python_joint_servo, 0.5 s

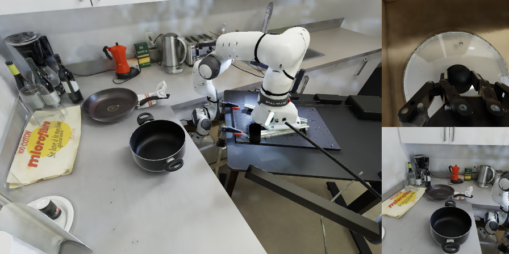R joints -32 100 -2 -78 -142 152 3, 329 -278 75, 15 -49 -86, -95 -31 1, 47. Camera 303 745 1136, 6 -73 -68, -100 -8 0
arm.servo_j([-0.560, 1.744, -0.040, -1.369, -2.475, 2.651, 0.051])
arm.gripper.move(0.047)

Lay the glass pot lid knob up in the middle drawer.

arm.servo_j([-0.564, 1.744, -0.039, -1.367, -2.475, 2.658, 0.052])
arm.gripper.move(0.066)
